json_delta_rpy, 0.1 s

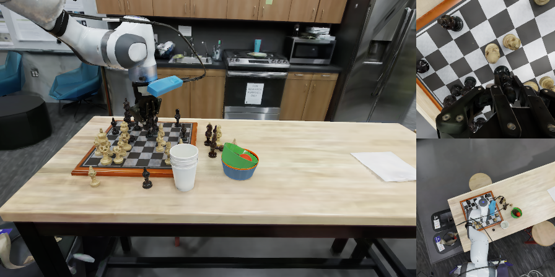R 610 -108 98, 2 0 -100, -95 30 -1, 26. Camera -68 -456 467, 85 16 -49, 21 -98 3

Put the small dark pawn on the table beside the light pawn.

{"arm": {"grip": 0.00}}
